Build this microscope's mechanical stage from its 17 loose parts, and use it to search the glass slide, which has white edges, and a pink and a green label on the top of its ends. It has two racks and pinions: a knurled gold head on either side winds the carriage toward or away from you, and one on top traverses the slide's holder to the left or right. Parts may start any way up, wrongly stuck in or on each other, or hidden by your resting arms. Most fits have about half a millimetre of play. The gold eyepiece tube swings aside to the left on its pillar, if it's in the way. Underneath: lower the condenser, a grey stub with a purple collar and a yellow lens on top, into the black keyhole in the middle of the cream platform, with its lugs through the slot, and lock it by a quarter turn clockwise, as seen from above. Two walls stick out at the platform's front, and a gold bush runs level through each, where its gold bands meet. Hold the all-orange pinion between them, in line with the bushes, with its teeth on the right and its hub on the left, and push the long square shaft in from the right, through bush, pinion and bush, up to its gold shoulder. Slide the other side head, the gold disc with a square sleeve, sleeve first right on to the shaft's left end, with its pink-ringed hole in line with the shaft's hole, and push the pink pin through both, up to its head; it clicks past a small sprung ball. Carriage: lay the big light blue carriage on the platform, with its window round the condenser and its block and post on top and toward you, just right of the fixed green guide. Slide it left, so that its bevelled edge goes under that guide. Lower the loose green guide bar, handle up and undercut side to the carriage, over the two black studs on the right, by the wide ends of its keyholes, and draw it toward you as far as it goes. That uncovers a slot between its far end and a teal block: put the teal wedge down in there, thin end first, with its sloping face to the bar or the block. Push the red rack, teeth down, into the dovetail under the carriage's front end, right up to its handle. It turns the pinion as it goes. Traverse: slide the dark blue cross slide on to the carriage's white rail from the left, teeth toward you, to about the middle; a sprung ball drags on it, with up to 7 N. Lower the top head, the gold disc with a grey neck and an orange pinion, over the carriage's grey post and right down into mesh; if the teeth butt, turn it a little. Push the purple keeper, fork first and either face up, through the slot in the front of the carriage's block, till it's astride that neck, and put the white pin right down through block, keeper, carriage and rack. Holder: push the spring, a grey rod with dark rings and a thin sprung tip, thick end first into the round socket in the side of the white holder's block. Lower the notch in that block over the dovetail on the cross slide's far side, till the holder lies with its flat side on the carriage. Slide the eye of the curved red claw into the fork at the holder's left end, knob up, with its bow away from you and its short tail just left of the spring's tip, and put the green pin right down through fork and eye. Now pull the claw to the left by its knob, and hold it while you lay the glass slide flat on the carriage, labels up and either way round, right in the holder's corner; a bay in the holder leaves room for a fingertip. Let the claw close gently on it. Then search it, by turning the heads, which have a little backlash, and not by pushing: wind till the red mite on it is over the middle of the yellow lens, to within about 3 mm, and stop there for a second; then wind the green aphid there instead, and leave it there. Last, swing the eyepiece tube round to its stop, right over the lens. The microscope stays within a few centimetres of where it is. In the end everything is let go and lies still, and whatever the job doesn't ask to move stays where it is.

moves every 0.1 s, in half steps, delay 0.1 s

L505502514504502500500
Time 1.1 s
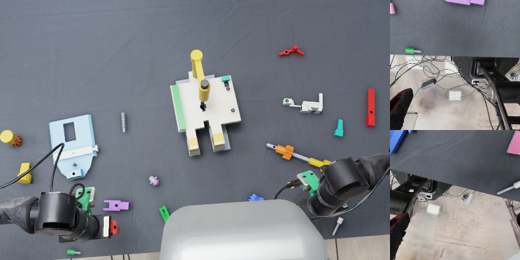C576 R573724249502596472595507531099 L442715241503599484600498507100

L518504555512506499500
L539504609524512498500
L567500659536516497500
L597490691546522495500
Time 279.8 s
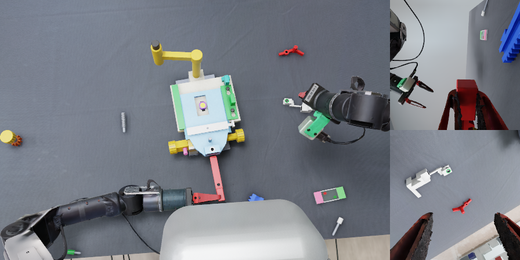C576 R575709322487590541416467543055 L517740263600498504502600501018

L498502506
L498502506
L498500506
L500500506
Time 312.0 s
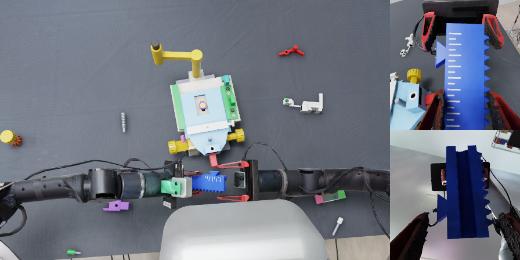C576 R515706270402479494502519402063 L504714270589545510498523403040

R530510504
R530510506
R526512506
R524512506
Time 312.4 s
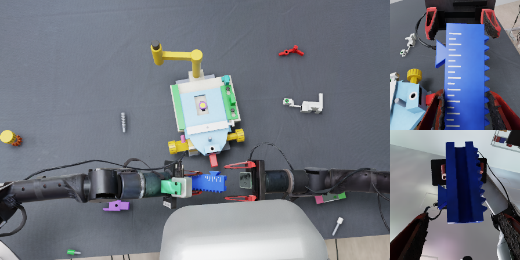C576 R519706270402479494502519402063 L504714270589545510498523403040

R516510505
R518498505
R520488503
R520488503
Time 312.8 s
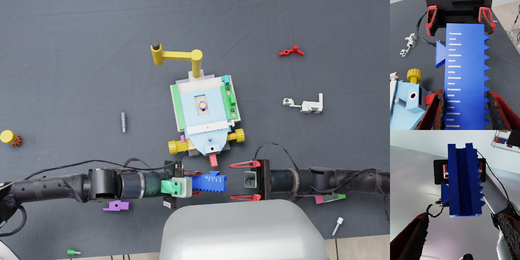C576 R522707271402479495501518402063 L504714270589545510498523403040

R510478503
R504472502
R502468502
R502480502
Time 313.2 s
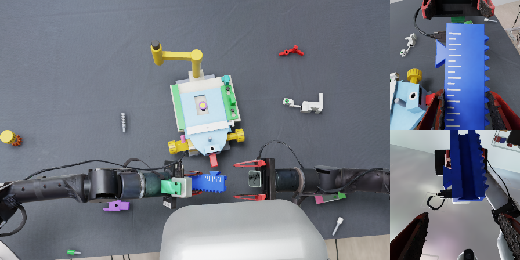C576 R524702270402479495502519402063 L504714270589545510498523403040

R502490502
hold
hold
hold
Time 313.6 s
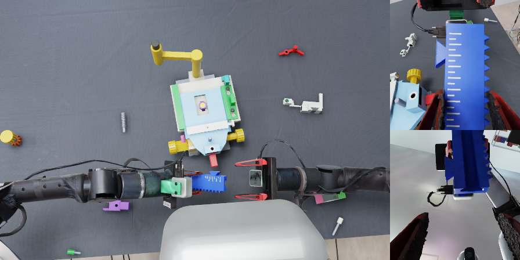C576 R524700271402479495501519402063 L504714270589545510498523403040

hold
L489514519497496508490
L459548567490488527490
L421574621483478549490
L391568651478472561490
L382538644474472556490
